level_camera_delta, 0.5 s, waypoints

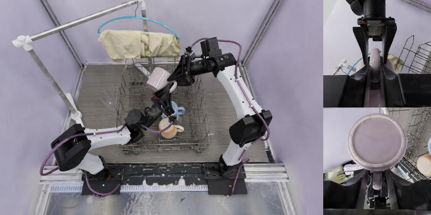R 34 601 480, -90 43 10, 43 90 5, 37. L 21 609 444, 72 -36 59, 42 90 4, 17. Camera 953, -2 87 50, 100 2 0

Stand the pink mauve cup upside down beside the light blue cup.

R500501500499500500463 L501500499500501500483
